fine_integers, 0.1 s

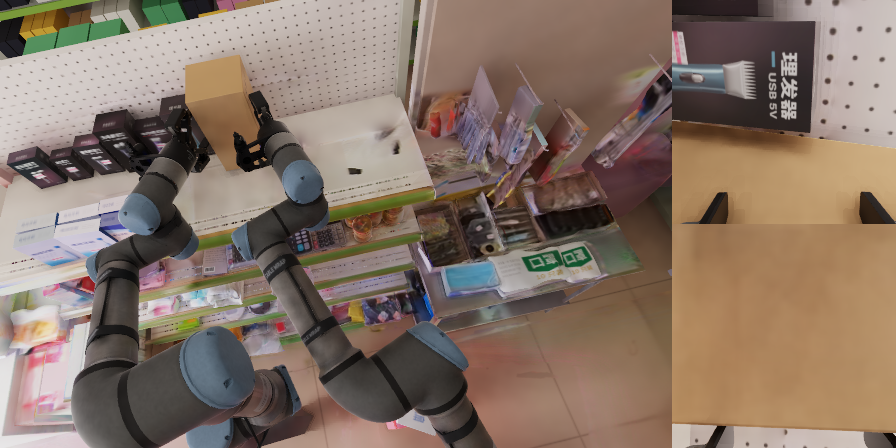R 681 495 175, 59 78 -22, 19 14 97, 88. L 597 608 174, 94 26 -22, 19 14 97, 88. Camera 190 -21 868, 37 26 -89, 43 -90 -9
68078,49459,17535,7728,20705,16906,8760,59682,60833,17440,11281,16210,12213,8760

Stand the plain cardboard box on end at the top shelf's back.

67341,50548,17219,7579,20812,17056,8760,60049,60660,17066,11362,16090,12126,8760
